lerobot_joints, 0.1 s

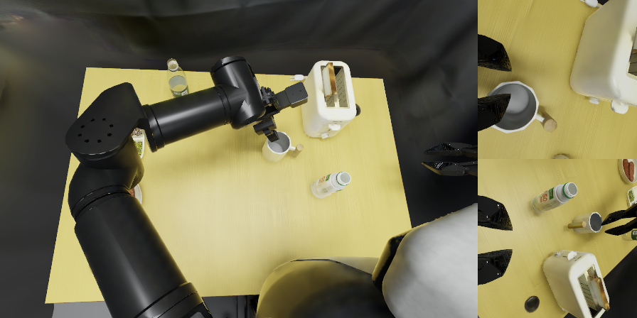R joints 26 -48 -39 -126 -8 36 87, 330 -366 253, 27 59 -76, 91 -42 0, 27. L joints 100 144 87 -99 62 55 -16, 461 31 124, 11 -41 -90, -96 -26 0, 32. Camera 150 201 866, 28 -7 -96, -2 -100 7
{"right_j1.pos": 25.8, "right_j2.pos": -48.1, "right_j3.pos": -39.4, "right_j4.pos": -125.5, "right_j5.pos": -7.6, "right_j6.pos": 35.6, "right_j7.pos": 86.9, "right_grip.pos": 29, "left_j1.pos": 100.2, "left_j2.pos": 143.6, "left_j3.pos": 87.0, "left_j4.pos": -98.9, "left_j5.pos": 61.8, "left_j6.pos": 54.7, "left_j7.pos": -15.9, "left_grip.pos": 34}

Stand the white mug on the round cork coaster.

{"right_j1.pos": 25.8, "right_j2.pos": -48.1, "right_j3.pos": -39.4, "right_j4.pos": -125.5, "right_j5.pos": -7.7, "right_j6.pos": 35.6, "right_j7.pos": 86.9, "right_grip.pos": 30, "left_j1.pos": 102.4, "left_j2.pos": 146.2, "left_j3.pos": 86.0, "left_j4.pos": -95.2, "left_j5.pos": 60.1, "left_j6.pos": 52.7, "left_j7.pos": -15.6, "left_grip.pos": 34}
